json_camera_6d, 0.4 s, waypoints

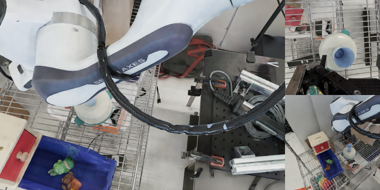R -165 -36 682, 18 24 95, 96 16 -22, 88. Camera 772, 0 -45 -89
{"arm": {"position": [-0.165, -0.036, 0.682], "rotation": [0.211, -0.956, 0.204, 0.961, 0.165, -0.223], "gripper": 0.088}}

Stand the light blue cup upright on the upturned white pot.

{"arm": {"position": [-0.104, -0.074, 0.634], "rotation": [0.206, -0.956, 0.208, 0.962, 0.159, -0.222], "gripper": 0.088}}
